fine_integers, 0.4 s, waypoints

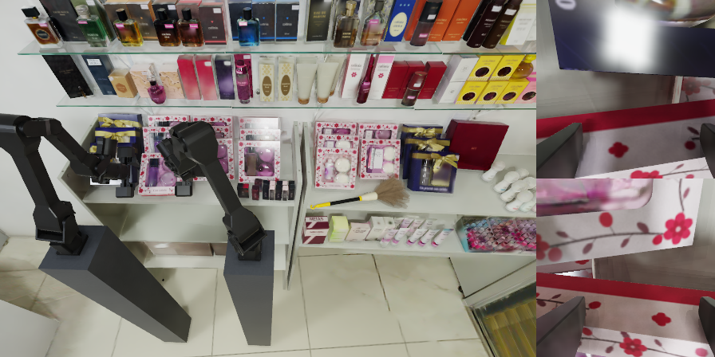R 347 24 77, 54 23 -81, -83 -5 -56, 59. L 337 208 77, 56 -16 -81, 82 4 56, 60. Camera -341 -323 906, 63 2 -78, 3 -100 0
34690,2380,7732,-19138,16981,-3552,5923,33700,20827,7701,18211,18091,4075,6022

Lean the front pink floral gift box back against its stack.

36959,3051,9198,-18060,15389,-5114,6000,36035,20539,9085,17159,16596,5765,6066
